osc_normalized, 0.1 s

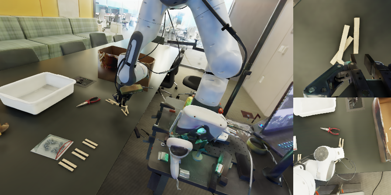R 469 -45 44, 0 0 -100, 55 84 0, 20. Camera 89 662 599, 25 -82 -51, -91 -38 16

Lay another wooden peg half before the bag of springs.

[-0.001, 0.000, -0.026, 0.000, 0.000, 0.000, 0.52]
